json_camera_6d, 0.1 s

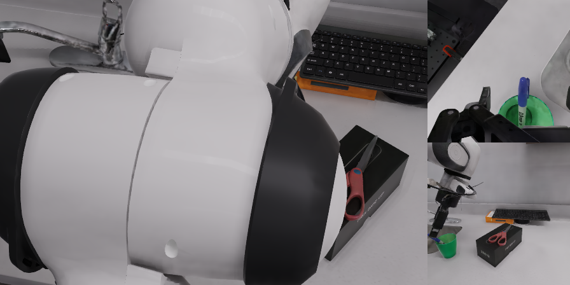R -48 51 969, -47 73 50, -39 -68 62, 82. Camera 885, 0 -66 -75
{"arm": {"position": [-0.048, 0.051, 0.969], "rotation": [-0.788, -0.098, -0.608, -0.395, -0.677, 0.621], "gripper": 0.082}}

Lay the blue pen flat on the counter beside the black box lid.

{"arm": {"position": [-0.052, 0.062, 0.977], "rotation": [-0.806, -0.089, -0.585, -0.371, -0.695, 0.616], "gripper": 0.082}}
